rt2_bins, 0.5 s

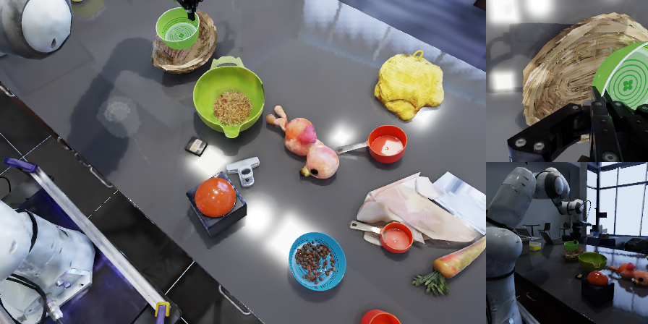R 658 160 142, -14 0 -99, -99 0 14, 3. Camera 172 -426 723, 34 29 -89, 63 -77 -1

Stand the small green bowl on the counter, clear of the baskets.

0 127 128 130 128 128 127 254
